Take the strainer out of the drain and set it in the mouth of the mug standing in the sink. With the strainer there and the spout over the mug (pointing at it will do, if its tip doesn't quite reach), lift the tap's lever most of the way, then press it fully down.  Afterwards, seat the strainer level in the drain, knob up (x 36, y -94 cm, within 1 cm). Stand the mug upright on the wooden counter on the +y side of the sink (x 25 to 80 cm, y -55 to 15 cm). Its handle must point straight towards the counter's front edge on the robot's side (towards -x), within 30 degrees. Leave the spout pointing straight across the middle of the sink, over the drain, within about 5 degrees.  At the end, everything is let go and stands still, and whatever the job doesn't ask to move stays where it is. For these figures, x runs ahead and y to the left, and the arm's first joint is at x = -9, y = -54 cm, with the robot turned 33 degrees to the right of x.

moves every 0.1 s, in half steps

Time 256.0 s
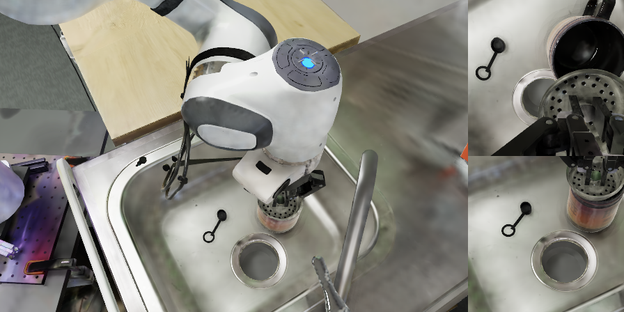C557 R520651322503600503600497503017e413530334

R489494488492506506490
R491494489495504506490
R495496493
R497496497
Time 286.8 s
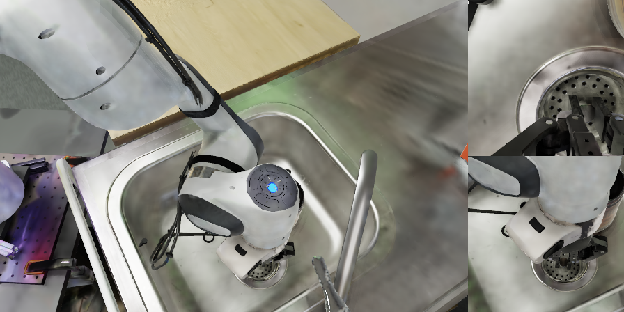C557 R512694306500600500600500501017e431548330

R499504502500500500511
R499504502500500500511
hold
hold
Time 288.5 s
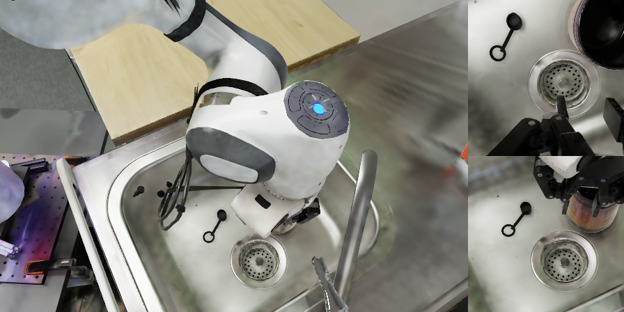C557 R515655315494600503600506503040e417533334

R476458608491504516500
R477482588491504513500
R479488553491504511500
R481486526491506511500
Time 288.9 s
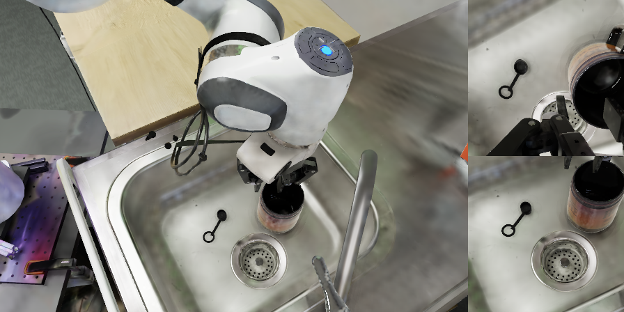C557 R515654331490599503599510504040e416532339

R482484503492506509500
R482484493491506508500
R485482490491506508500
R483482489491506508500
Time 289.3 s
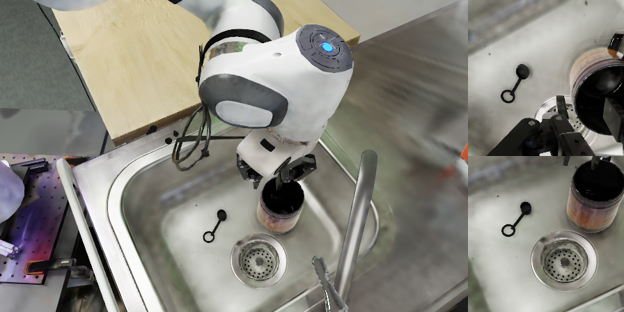C557 R514654332489599503599511503040e416532339

R485482490492504506500
R486482488492504506500
R488484492493504505500
R491486495495502503500
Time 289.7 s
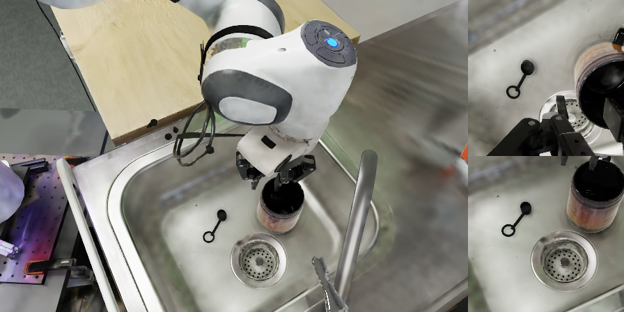C557 R513653331486599501599514502040e416532339

R493490496
R494492498
R494494498
R494496498
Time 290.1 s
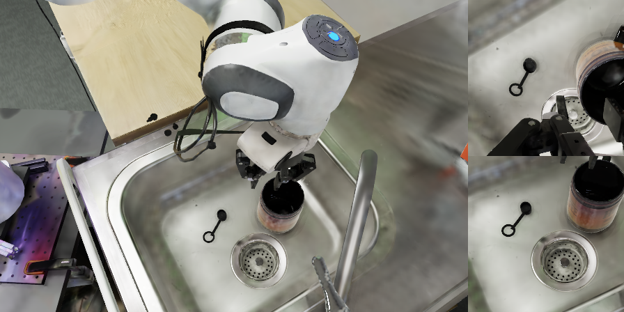C557 R513652331486599500599514501040e416532339

R496500499
R494502500
R494502500
R494502500
R496502502
hold
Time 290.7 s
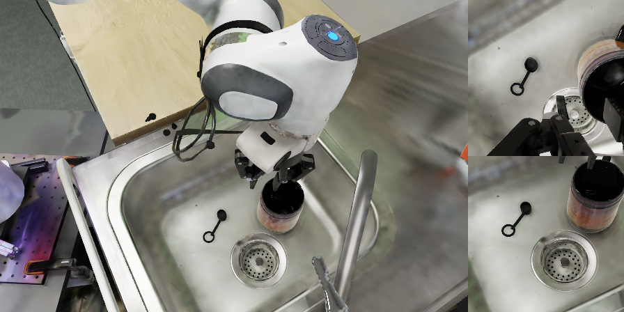C557 R513652331485599500599515501040e415532340

hold
hold
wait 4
R504520498
R505538497
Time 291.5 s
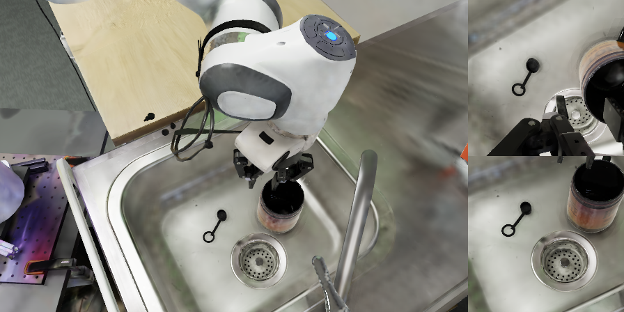C557 R512652331485599500599515501040e415532340

R508558496
R514576496
R518586497
R520588498
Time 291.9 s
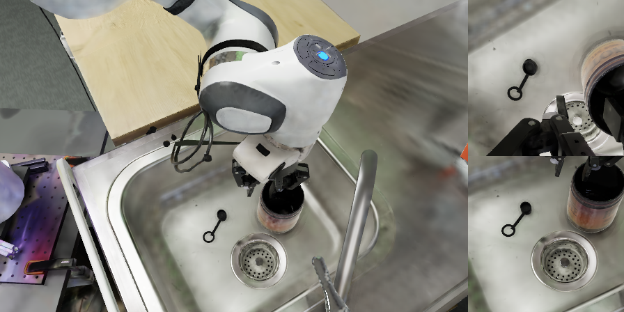C557 R512660330485599498599515501040e418534340

R520582501
R521572503
R520548507504500498460
R519528508507500498460
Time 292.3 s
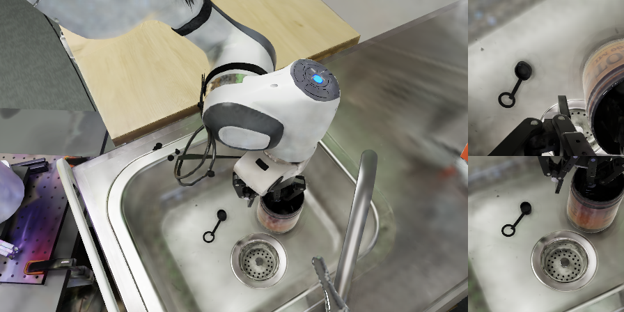C557 R511669329485599497599515501031e422538341

R518512510507502498463
R515506510507502498473
R512504510507500498483
R509502511507500498491
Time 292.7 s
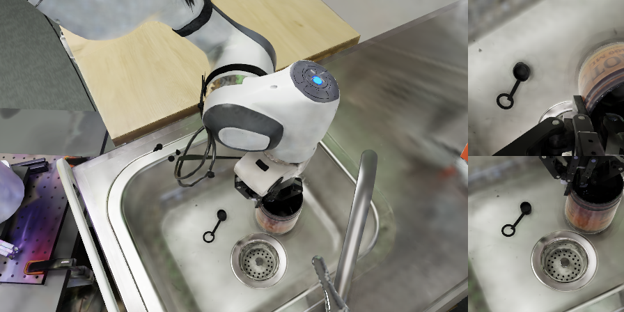C557 R512669329485599497599515501009e422538341

R508486509506500500491
R508468509506500500491
R508410509506488500492
R506356508506476500492
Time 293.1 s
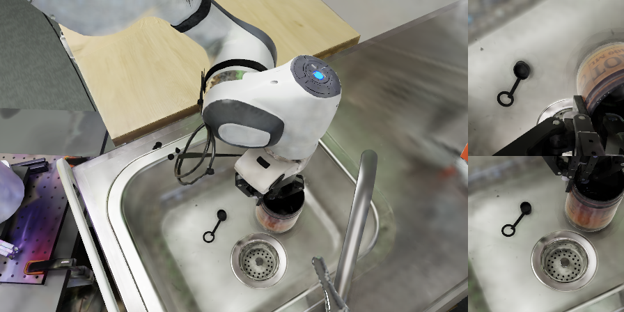C557 R512665330486599498599514503008e420536340

R505312507504466501492
R505290504503460500492
R500292506503454500492
R498304509502450501492
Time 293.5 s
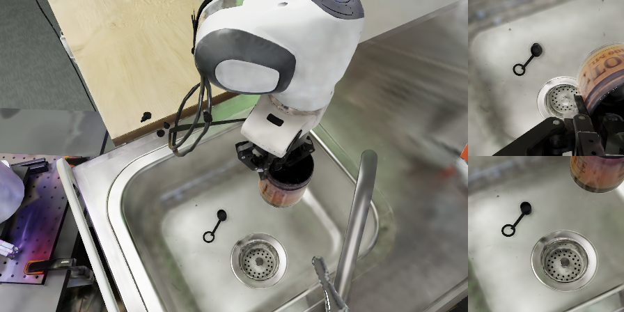C557 R512637330487599496596514523008e409528339

R483346538502436501492
R470384566500422503492
R453438602500410503492
R439474621499404502492
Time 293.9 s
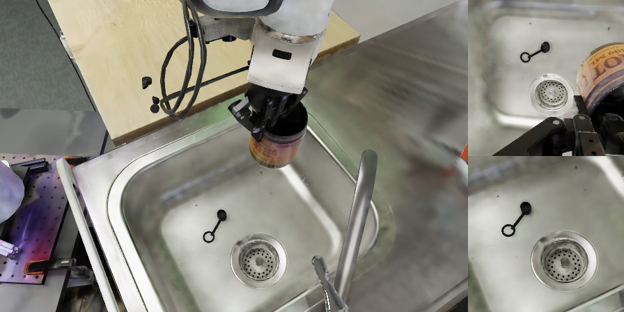C557 R508621340489599492580514558008e400522340

R427494627499402502492
R426498624500400500492
R432492618501400496492
R434488615502400494492
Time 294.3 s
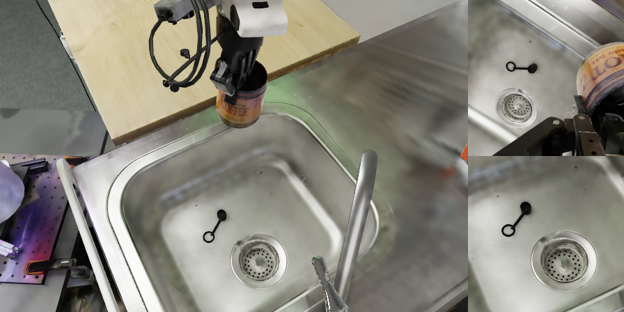C557 R497623361491599487542515589008e391519343

R435484613502402494492
R435484613502402494492
R437484614502402494492
R440486614502400494492
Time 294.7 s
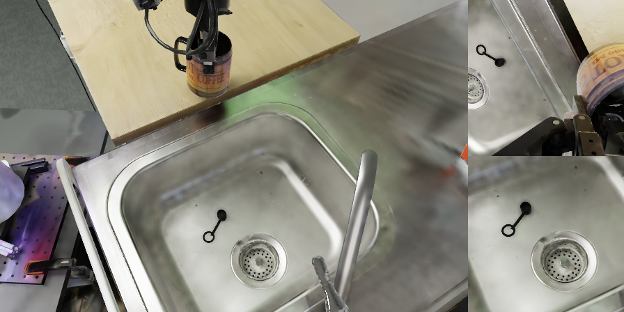C557 R487623377498599486500514599008e384517344

R441486615501400496492
R443484617501400496492
R447484615502404494492
R451484613502408494492
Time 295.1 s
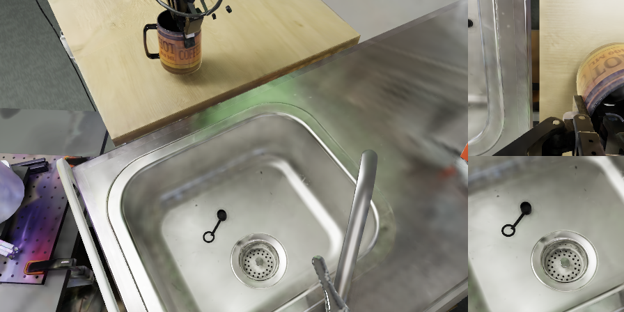C557 R475623398505599487447513584008e377516345

R468488581502432494492
R484494552502454494492
R502516525502474494492
R511536512503484497492
